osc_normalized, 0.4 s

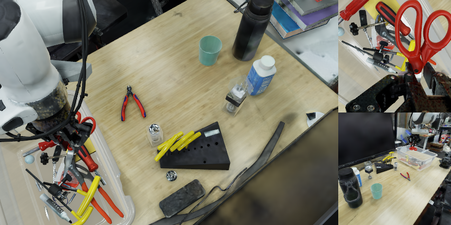R 580 -210 211, 10 -10 -99, 81 58 3, 21. Camera 890 -225 823, -31 33 -89, 73 69 1

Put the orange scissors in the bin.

[0.299, -0.313, -0.453, -0.003, 0.005, 0.102, 1.00]
